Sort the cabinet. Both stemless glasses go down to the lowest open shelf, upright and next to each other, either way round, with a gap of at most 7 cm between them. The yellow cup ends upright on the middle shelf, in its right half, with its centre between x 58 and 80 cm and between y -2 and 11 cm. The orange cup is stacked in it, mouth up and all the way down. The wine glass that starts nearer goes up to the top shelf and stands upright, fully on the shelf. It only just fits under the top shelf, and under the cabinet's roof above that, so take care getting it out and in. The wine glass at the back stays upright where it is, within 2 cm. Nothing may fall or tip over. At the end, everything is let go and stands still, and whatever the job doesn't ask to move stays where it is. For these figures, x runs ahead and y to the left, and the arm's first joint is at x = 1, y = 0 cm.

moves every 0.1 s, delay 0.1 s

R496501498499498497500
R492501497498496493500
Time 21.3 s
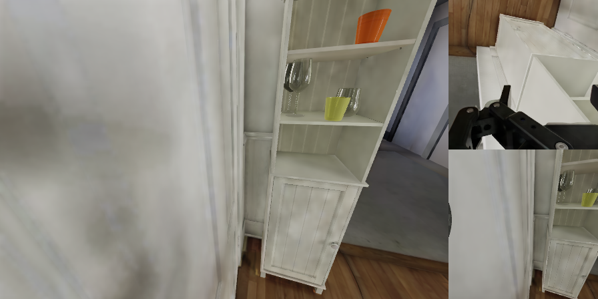C522 R670506339475594524404473504088e644442211

R486502495497492488500
R483503494495489484500
R479503493494486480500
R476503492494485477500
R474503493494482474500
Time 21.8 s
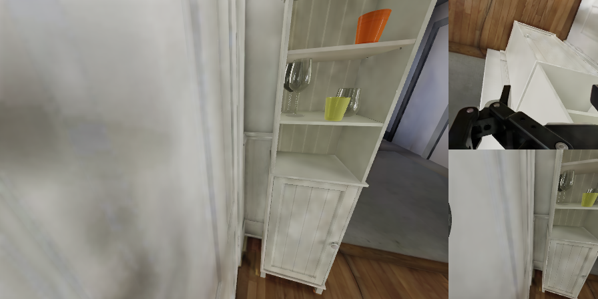C522 R664506339487598517401488493088e642442212

R472503494493481472500
R470503495493479469500
R470503498493477468500
R469503501494474466500
R469504505493473465500
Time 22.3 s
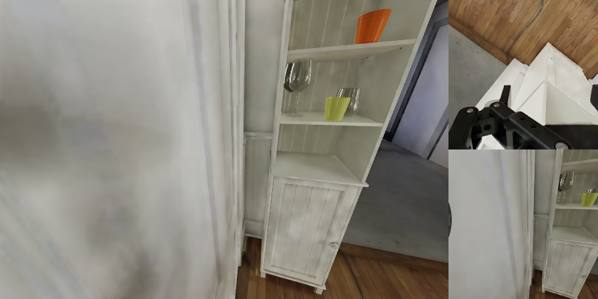C522 R652508339520598510409522465088e638441213

R469504509493470464500
R468504512493469463500
R468503516493466463500
R468503518492465462500
R468502521492464463500
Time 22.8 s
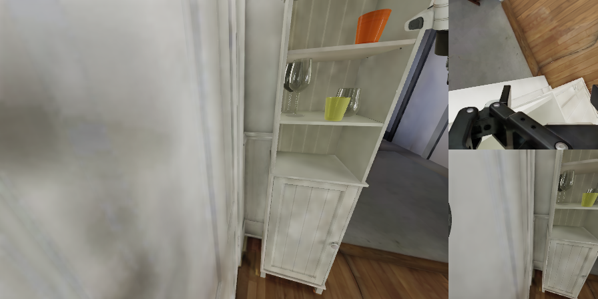C522 R638509344556581518448552432088e635439218

R467502523493463463500
R466502526493462464500
R465502528493462464500
R465503530494462466500
R465504530494462467500
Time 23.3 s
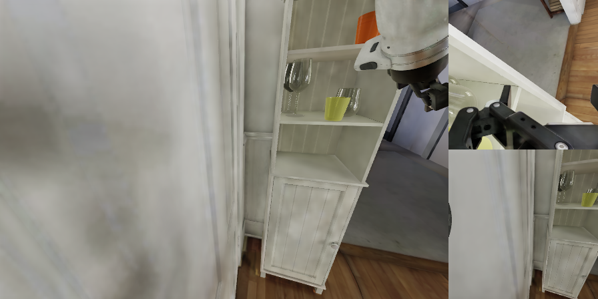C522 R625510352574552543511554417088e632437225

R466504529494463468500
R467503528495464469500
R468503526496466471500
R470503524496467472500
R472503522496470474500
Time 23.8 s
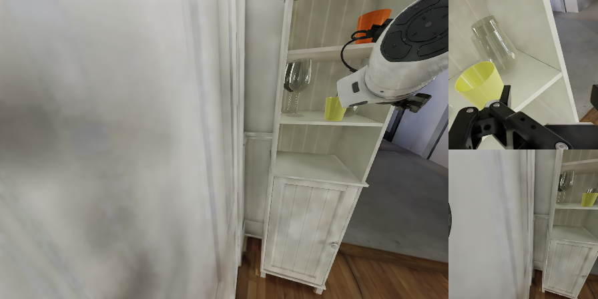C522 R613511364562528573565533432088e630436229

R474503520497472476500
R478502519497475479500
R482502518497478482500
R487502515498482485500
R490502513498485488500
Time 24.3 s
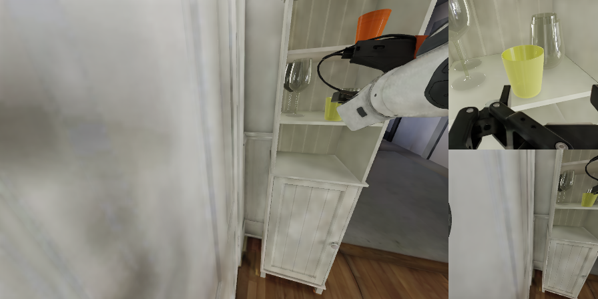C522 R603512371541515590590509458088e630435230

R495502508498490492500
R498501505498494495500
R501500503499497497500
R501499502
R502500502
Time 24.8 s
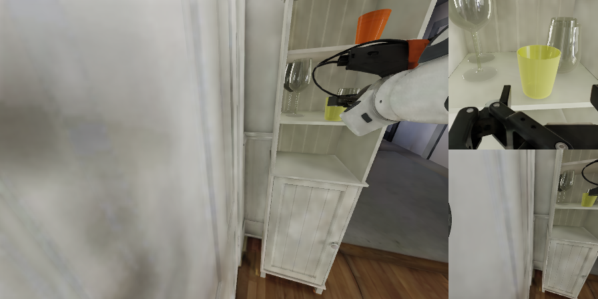C522 R600512374533514593594500467088e630435231

R502500502
R503500502
R502499501
hold
hold
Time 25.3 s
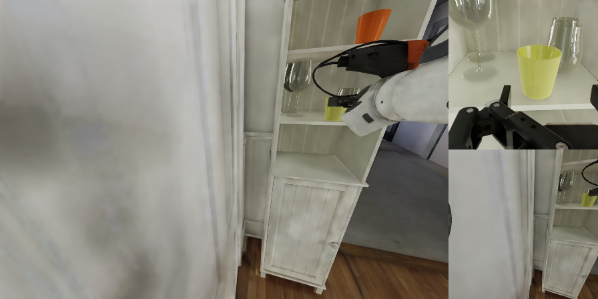C522 R601513374532514594595499468088e630435231

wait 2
R501501509500500501500
R501504520
R504508533501500502500
R506514544
R507518550499500504500
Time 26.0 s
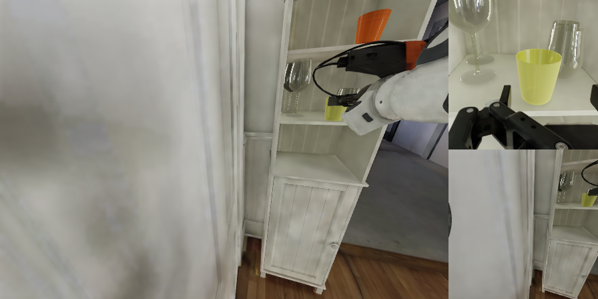C522 R603512378531512594595498469088e629435234

R507520553499500504500
R505517550499500504500
R503515546499500504500
R502511541499500503500
R501508538
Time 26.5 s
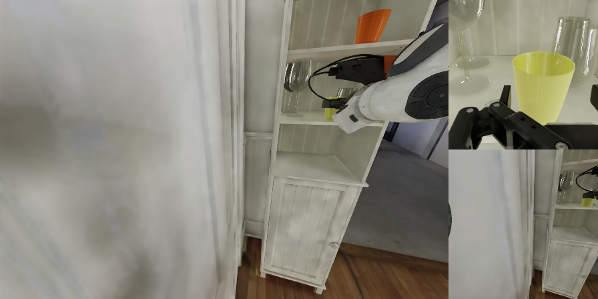C522 R608516393531513594595498469088e629434249

R501506534
R501505532
R499505525
R497505518
R496504509500501502500
